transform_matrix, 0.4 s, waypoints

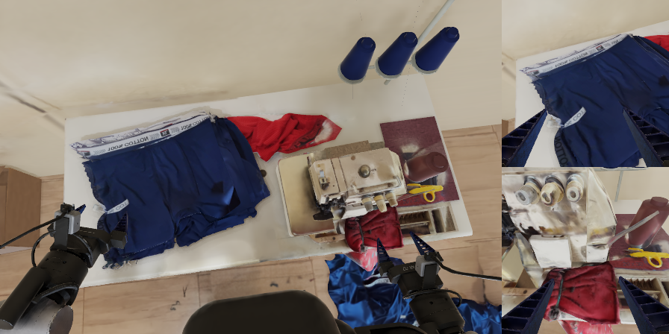R 181 -413 102, 91 4 -42, 5 -100 1, 88. L 343 310 191, 78 -23 -59, -30 -95 -2, 103. Camera 189 -27 978, 26 -4 -96, -14 -99 0
right matrix: 0.418 0.053 0.907 0.181 0.033 -0.999 0.043 -0.413 0.908 0.012 -0.419 0.102; gripper: 0.088
left matrix: 0.554 -0.296 0.778 0.343 -0.191 -0.955 -0.227 0.310 0.810 -0.023 -0.586 0.191; gripper: 0.103

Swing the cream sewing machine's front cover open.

right matrix: 0.379 0.047 0.924 0.189 0.020 -0.999 0.043 -0.377 0.925 0.003 -0.379 0.101; gripper: 0.089
